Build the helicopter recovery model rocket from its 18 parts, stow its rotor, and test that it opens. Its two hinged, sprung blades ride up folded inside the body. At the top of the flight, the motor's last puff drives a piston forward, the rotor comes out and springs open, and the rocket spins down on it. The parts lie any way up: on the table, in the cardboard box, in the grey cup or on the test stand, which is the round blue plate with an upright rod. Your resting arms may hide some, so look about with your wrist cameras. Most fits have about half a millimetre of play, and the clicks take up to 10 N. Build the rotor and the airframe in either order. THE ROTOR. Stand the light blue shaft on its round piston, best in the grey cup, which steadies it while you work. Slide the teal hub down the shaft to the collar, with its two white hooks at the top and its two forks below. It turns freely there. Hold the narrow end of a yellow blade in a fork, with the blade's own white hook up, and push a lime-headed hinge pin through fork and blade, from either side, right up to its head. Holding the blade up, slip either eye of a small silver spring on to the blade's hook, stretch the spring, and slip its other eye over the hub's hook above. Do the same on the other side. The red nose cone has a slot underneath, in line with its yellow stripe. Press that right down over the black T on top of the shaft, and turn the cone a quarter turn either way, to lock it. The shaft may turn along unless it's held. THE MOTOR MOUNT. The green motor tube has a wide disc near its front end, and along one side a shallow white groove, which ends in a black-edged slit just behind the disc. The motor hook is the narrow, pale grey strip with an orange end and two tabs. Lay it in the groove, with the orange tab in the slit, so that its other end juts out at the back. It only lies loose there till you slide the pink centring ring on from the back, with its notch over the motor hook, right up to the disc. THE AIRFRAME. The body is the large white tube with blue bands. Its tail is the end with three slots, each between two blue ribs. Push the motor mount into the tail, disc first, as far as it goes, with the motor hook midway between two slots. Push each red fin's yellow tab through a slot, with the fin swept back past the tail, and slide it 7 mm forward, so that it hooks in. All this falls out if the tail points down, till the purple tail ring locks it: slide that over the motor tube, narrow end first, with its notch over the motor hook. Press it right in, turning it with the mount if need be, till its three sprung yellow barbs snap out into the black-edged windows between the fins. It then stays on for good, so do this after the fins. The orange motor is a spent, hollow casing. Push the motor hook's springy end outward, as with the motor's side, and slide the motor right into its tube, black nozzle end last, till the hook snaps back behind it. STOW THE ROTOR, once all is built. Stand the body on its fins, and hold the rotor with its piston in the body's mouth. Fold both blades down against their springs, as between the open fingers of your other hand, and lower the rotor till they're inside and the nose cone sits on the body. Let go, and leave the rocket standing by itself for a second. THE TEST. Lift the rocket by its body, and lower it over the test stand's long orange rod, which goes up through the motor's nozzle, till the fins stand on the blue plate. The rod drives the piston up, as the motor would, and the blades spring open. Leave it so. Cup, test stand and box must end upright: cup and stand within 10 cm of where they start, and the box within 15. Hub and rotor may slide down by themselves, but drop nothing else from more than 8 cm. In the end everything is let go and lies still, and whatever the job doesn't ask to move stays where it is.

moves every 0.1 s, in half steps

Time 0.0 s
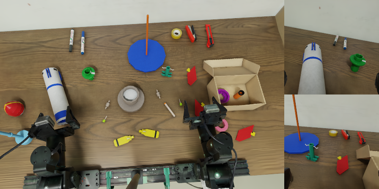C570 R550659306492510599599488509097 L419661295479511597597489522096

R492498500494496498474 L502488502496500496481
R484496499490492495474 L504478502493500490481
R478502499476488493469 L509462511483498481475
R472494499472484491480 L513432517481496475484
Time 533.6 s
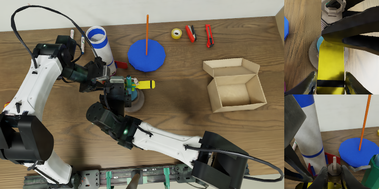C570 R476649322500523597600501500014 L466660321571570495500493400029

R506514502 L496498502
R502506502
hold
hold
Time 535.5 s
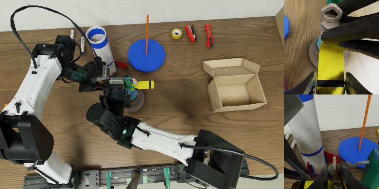C570 R475651323500522598600501500014 L465660321571571495500493400029

R474496497502498506490
R480502495
R482498493
R488494493502498504490
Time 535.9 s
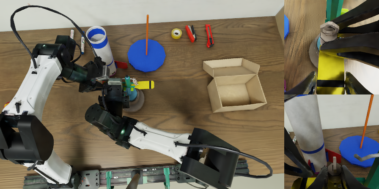C570 R474653323500522598600500500014 L465660321571571495500493400029

R492494494
R498500494500498500490
R502508494
R504510494498498494490
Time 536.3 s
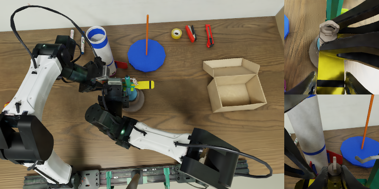C570 R473653323500521598600502500014 L465660321571571495500493400029

R504510494
R502506494
R502506494
R502506494
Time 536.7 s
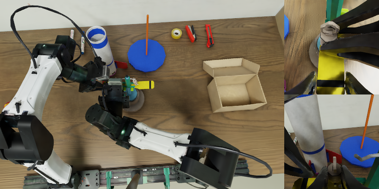C570 R474653323500522598600501500014 L465660321571571495500493400029

R502506494
R500502496
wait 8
R496500494
R495500488502498500490
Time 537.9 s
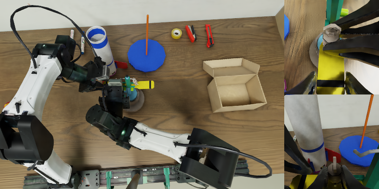C570 R474654322500522598600499500014 L465660321571571495500493400029

R493500484
R495500490
R496500496
hold
